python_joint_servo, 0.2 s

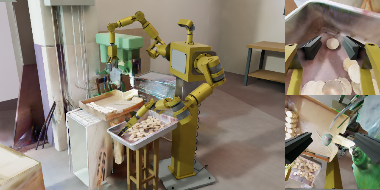R joints 53 74 69 69 -3 72 34, 441 -453 906, -1 -2 -100, -69 -72 2, 91. L joints 24 62 19 -90 -23 36 -72, 522 80 567, 42 -49 -76, -70 -71 6, 51. Camera 926 1687 1468, -31 -89 -34, -94 33 0
right.servo_j([0.929, 1.285, 1.209, 1.199, -0.046, 1.255, 0.600])
right.gripper.move(0.091)
left.servo_j([0.420, 1.074, 0.333, -1.576, -0.408, 0.636, -1.258])
left.gripper.move(0.051)

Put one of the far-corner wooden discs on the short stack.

right.servo_j([0.932, 1.282, 1.207, 1.202, -0.048, 1.255, 0.598])
left.servo_j([0.422, 1.077, 0.332, -1.574, -0.407, 0.635, -1.260])
left.gripper.move(0.052)
